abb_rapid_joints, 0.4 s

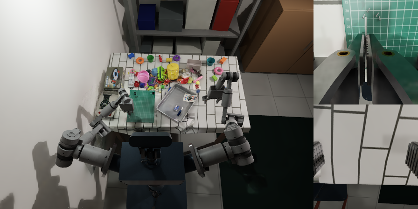R joints -61 80 119 -106 20 140 -3, 450 -417 127, -1 0 -100, 2 -100 0, 81. L joints 39 100 -64 -88 -34 121 -59, 404 203 50, 0 0 -100, -5 -100 0, 1. Camera -200 -37 1321, 47 2 -88, 0 -100 -2
T_ROB_R: MoveAbsJ [-61.4,79.6,118.9,-106.3,19.8,140.1,-2.8], vmax, fine, tool0;
T_ROB_R: g_MoveTo 80.6;
T_ROB_L: MoveAbsJ [39.0,100.0,-64.0,-88.5,-33.8,120.8,-58.8], vmax, fine, tool0;
T_ROB_L: g_MoveTo 1.1;

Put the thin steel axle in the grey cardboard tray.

T_ROB_L: MoveAbsJ [38.2,99.6,-65.8,-87.3,-32.4,120.5,-56.2], vmax, fine, tool0;
T_ROB_L: g_MoveTo 1.7;
